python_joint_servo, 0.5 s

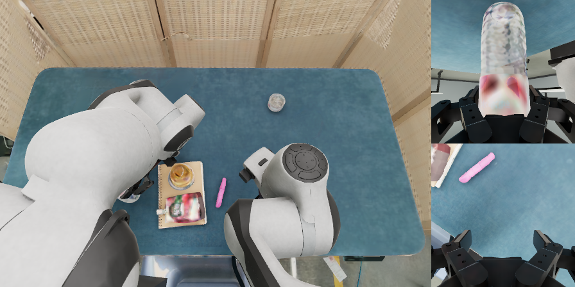R joints -2 -18 23 -161 12 144 -80, 346 -134 151, 0 0 -100, 71 -71 0, 85. L joints -30 25 16 -125 23 91 -25, 348 284 127, -62 64 -45, -71 -70 0, 61. Camera 214 -11 851, 37 4 -93, 10 -100 0
right.servo_j([-0.031, -0.314, 0.394, -2.812, 0.208, 2.510, -1.396])
right.gripper.move(0.085)
left.servo_j([-0.528, 0.431, 0.286, -2.176, 0.400, 1.592, -0.428])
left.gripper.move(0.061)

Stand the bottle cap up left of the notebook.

left.servo_j([-0.530, 0.436, 0.282, -2.156, 0.394, 1.579, -0.425])
left.gripper.move(0.085)
